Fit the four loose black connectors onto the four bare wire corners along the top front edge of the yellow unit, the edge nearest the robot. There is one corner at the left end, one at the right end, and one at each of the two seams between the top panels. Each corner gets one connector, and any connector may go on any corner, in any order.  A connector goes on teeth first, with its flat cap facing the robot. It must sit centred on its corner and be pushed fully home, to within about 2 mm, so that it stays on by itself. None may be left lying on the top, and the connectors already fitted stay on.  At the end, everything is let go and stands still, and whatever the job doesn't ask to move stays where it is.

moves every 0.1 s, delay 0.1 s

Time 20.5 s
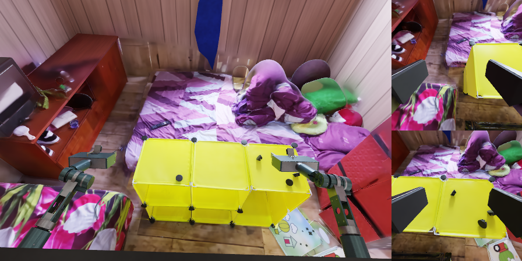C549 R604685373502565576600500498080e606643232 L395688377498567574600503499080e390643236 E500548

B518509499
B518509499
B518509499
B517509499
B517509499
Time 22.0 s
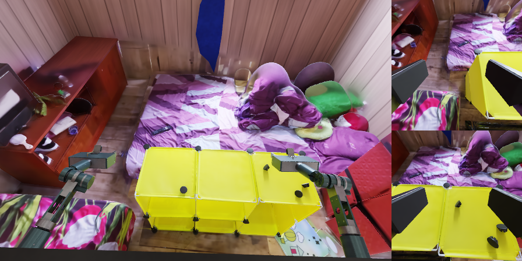C549 R604685373502565576600500498080e606643232 L395688377498567574600503499080e390643236 E500548

B517509499
B517509499
B517509499
B517509499
B517509499
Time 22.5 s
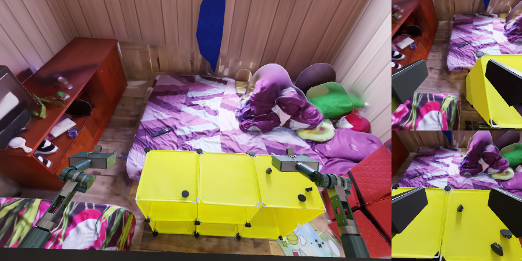C549 R604685373502565576600500498080e606643232 L395688377498567574600503499080e390643236 E500548

B517509499
B517509499
B517509499
B517509499
B518509499
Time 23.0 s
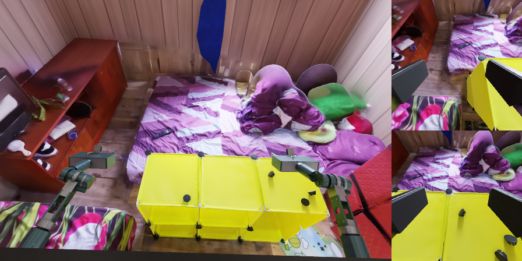C549 R604685373502565576600500498080e606643232 L395688377498567574600503499080e390643236 E500548

B518509499
B518509499
B517509499
B517509499
B517509499
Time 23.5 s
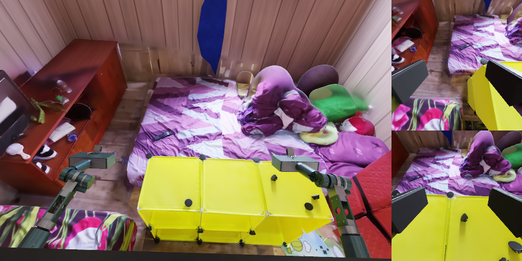C549 R604685373502565576600500498080e606643232 L395688377498567574600503499080e390643236 E500548

B517509499
B517509499
B517509499
B517509499
B517509500
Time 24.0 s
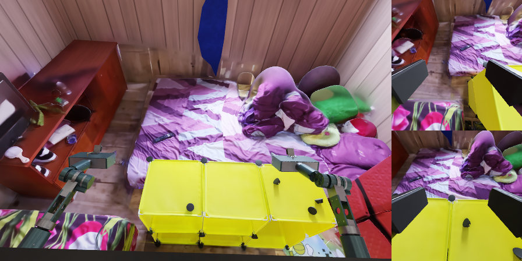C549 R604685373502565576600500498080e606643232 L395688377498567574600503499080e390643236 E500548

B517509499
B513507499
B508505500
B504503500
hold
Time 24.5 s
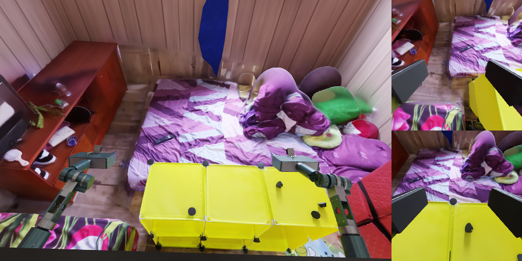C549 R604685373502565576600500498080e606643232 L395688377498567574600503499080e390643236 E500548

hold
R500507500e501507500 L501507500e501507500
R500514500e500514500 L501514500e501514500
R500517500e500518500 L500517500e500518500
R500517500e500517500 L499517500e500517500
R500518500e500517500 L500518500e500517500
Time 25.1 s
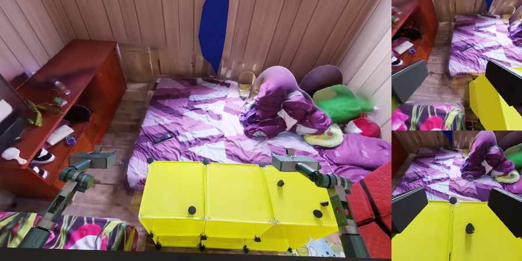C549 R604685373502565576600500498080e606643232 L395688376498567574600503499080e390643236 E500548

R500518500e500517500 L500518500e500517500
R500518500e500518500 L500518500e500518500
R500517500e500518500 L500517500e500518500
R500517500e500517500 L500517500e500517500
R501517500e500517500 L500517500e500517500
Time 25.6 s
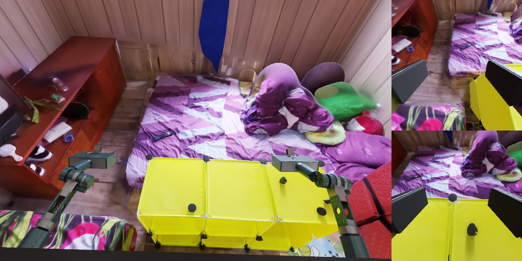C549 R604685373502565576600500498080e606643232 L394688376498567574600503499080e390643236 E500548

R500512500e500512500 L500512500e500512500
R500506500e500506500 L500506500e500506500
R500502500e500504500 L500503500e499504500
R500502500e501504500 L500503500e499504500
R500503500e501505500 L500503499e500505500
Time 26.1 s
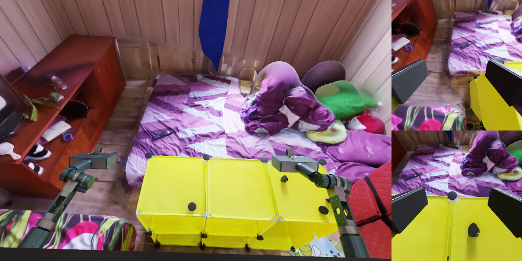C549 R604686373502566576600500498080e606643232 L394689376498567574600503499080e390643236 E500548

R500503500e500506500 L499502499e500506500
R500503500e500505500 L500504500e500505500
R500502500e500504500 L500503500e500504500
R500502500e500505500 L500503500e499505500
R500503500e501506500 L500503500e499506500
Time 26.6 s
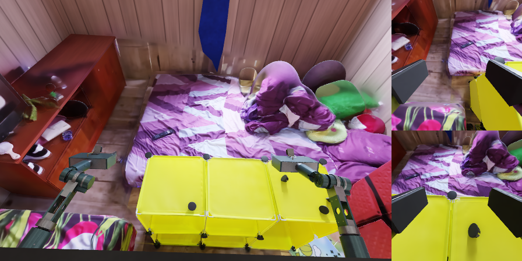C549 R604686373502566576600500498080e606643232 L394689376498567574600503499080e390643236 E500548

R500504500e501504500 L500504500e500504500
R500503500e500503500 L500503500e500503500
R501502500e500504500 L500503500e500504500
R500503500e500505500 L500503500e500505500
R500503500e500506500 L500503499e500506500
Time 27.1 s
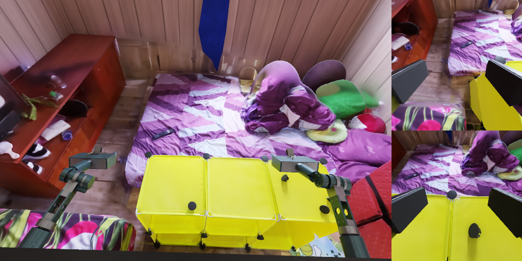C549 R604686373502565576600500498080e606643232 L395689376498567574600503499080e390643236 E500548

R500503500e500505500 L499503500e500504500
R500503500e500503500 L499503500e500503500
R500503500e500504500 L500503500e499504500
R500502500e501505500 L500503500e499505500
R500502500e501506500 L500503500e500506500
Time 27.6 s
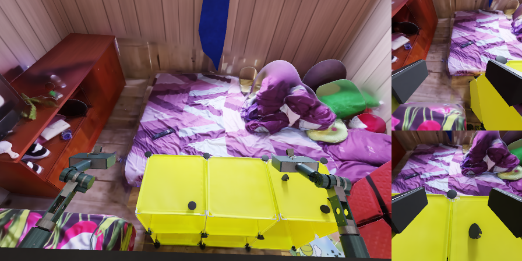C549 R604686373502565576600500498080e605643232 L394689376498567574600503499080e390643237 E500548

R500502500e500504500 L500502500e500504500
Re500502500 Le500502500
Re500502500 Le500502500
Re500502500 Le500502500
Re500502500 Le499502500
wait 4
R501502499498503502500 L507502497498499497500
R501503499496505505500 L513503494496498495500
R502505498493512510500 L526504488491496491500
